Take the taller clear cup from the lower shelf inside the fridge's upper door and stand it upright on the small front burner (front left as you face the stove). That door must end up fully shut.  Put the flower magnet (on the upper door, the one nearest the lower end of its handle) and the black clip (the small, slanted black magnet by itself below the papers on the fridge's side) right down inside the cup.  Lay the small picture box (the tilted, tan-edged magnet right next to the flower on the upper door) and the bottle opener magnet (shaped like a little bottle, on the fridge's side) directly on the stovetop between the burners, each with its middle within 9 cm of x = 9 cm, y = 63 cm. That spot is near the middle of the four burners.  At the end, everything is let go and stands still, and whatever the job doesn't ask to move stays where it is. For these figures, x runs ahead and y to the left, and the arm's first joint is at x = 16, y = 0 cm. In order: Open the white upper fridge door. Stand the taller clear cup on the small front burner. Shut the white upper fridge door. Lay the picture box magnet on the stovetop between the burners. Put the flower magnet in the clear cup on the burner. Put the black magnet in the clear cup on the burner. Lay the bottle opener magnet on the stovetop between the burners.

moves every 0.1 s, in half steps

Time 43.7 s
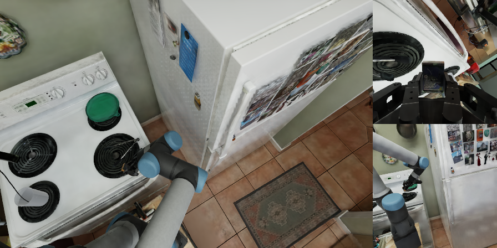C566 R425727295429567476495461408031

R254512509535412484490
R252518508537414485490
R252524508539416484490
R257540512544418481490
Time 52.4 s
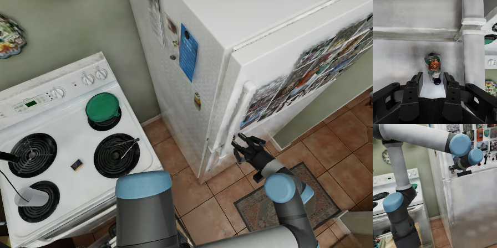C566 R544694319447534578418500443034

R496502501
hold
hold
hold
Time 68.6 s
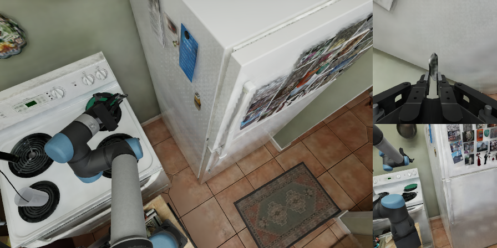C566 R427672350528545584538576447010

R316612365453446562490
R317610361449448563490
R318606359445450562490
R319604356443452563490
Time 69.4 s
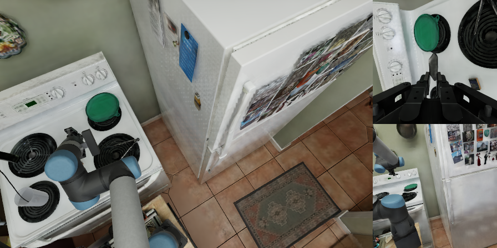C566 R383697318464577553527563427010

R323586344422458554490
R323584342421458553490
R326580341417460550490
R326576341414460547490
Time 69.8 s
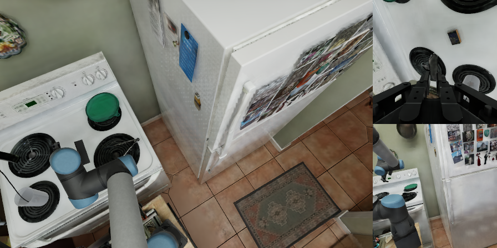C566 R361708300440578519530543415010

R323568344416460543490
R322562348415460539490
R321552356421460534490
R323546363425462527490
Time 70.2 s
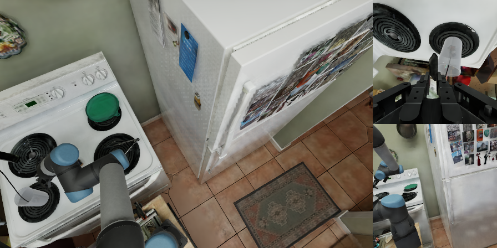C566 R339716282427566482540518410010

R350536388440468520490
R377528409453474514490
R418518438470482509490
R450510462482490504490
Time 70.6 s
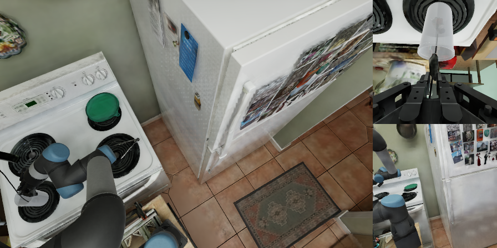C566 R324719270427555460549503413010

R473506480489494502490
R487502489494498500490
R493502496
R497500497
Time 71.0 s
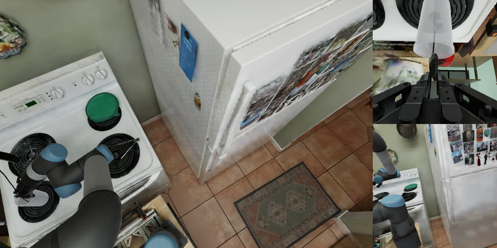C566 R321720268427553457551500414010

hold
hold
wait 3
R492508497
R486518493
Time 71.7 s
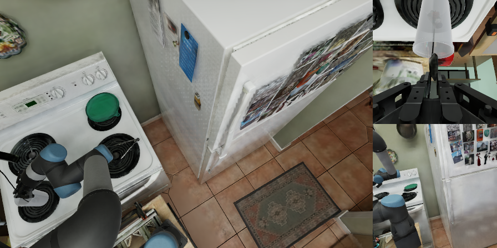C566 R321720268427553457551499414010

R475536487
R468552483
R468564483
R472570484
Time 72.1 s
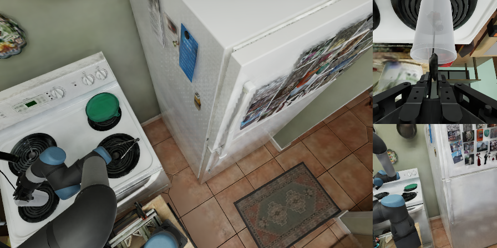C566 R318725266427553457551499414010

R479564488
R486556491
R491542495
R495530496
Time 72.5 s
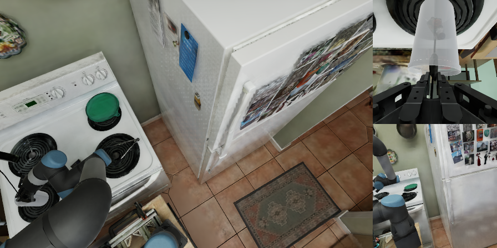C566 R315732265427553457551500414010

R499520497
R501514498
R503508499500500500514
R503506499500500500509
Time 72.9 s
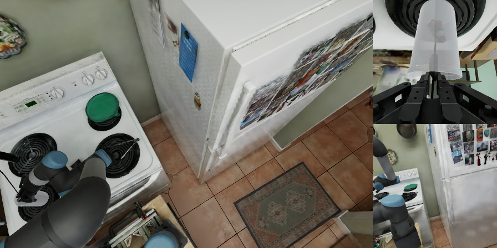C566 R315733265427553457551500414010

R503504497500500500509
R503504497500500500509
R503502499
hold
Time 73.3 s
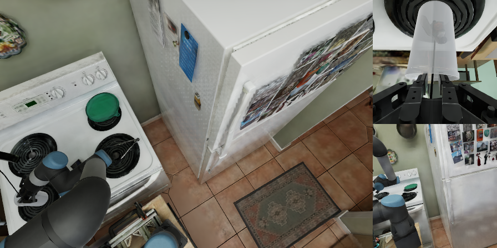C566 R315733265427553457551500414019

hold
hold
hold
R507490504
R514480509502500501500
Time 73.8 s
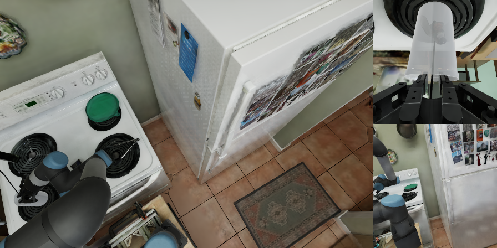C566 R316734265427553457551500414019

R539456522507502498500
R562434534512506496500
R601420549523510489500
R632412560533514484500
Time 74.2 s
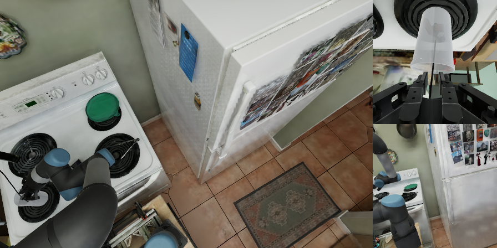C566 R322727269427556461549503413019

R664412571546516478500
R685414578555518470500
R700418583563518464507
R709420588569516460507
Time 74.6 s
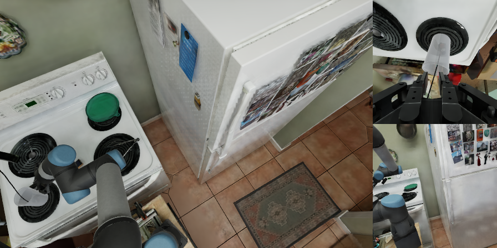C566 R343717278432571480544516411019

R712422590571516452509
R716422593572514449509
R718422591572512444505
R718420591571512440500
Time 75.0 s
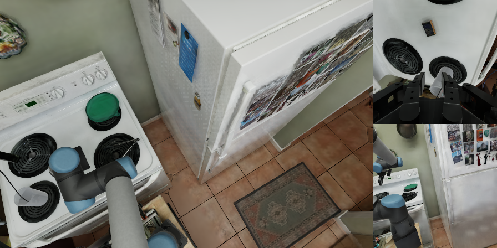C566 R369708289448585507544533416028

R719420590568510437505
R719418588567510434500
R720414586561510432505
R720412586560512430500
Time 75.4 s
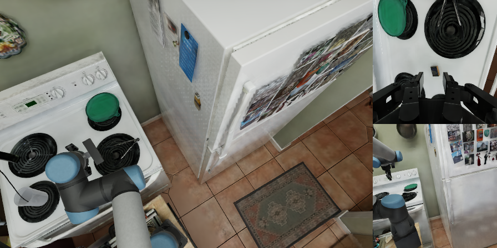C566 R395699301473590534551543426032

R721408584554512428500
R719406581551514426500
R721402578545516424505
R720400575541518423500
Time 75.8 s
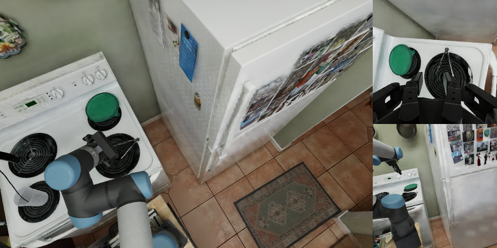C566 R421689311502584553560542432034

R718396572537520424506
R717394570533522422506
R716392566528526423505
R717390564525530422500
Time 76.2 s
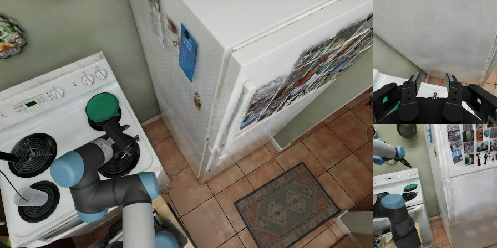C566 R447676320533570563566531432040

R718392560518534422505
R719392558514538422505
R715400557508540427505
R711408555503544429500
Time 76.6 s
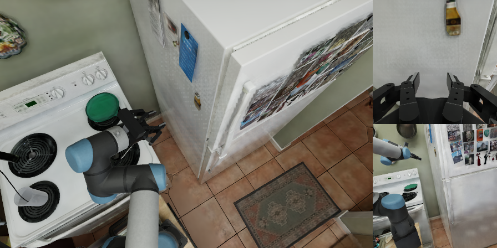C566 R473665328562551560563514424045

R677428546499538442500
R646446537497534454500
R598466523498524470500
R559478514499514483500
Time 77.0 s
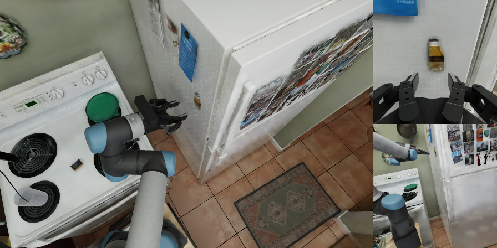C566 R492658333579537550553501415048

R532486507501508492500
R516490503
R508490503
R504492501
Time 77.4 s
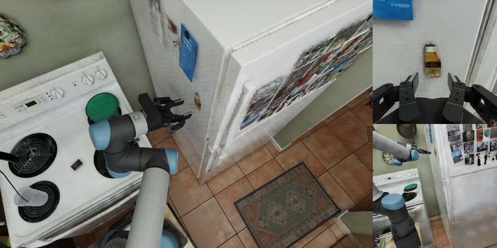C566 R495657333581535548551500414048

R502492501
R500494500
hold
hold
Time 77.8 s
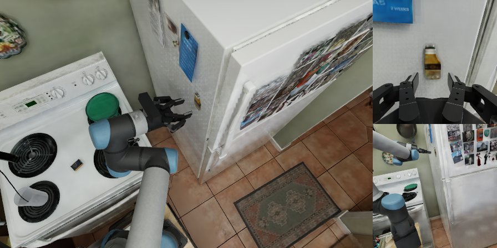C566 R495657333581535548551500414048

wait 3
R508506507
R518512515
R536520525
R551528536499500497500
